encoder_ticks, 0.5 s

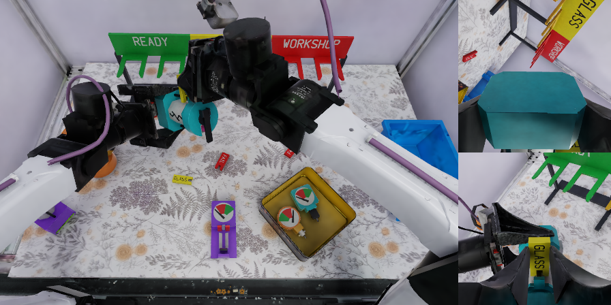R joints 42 104 100 -12 -1 19, 395 87 325, 68 68 -27, 60 -73 -32, 21. L joints -15 82 54 0 16 -105, 402 126 226, 76 -48 -44, 56 12 82, 82. Camera 14 7 708, 50 0 -87, 1 -100 1
2530,3233,3184,1914,2032,2265,21,1882,2979,2661,2050,2236,854,82

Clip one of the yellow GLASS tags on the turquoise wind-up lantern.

2533,3240,3194,1899,2031,2260,0,1882,2977,2657,2053,2230,851,41
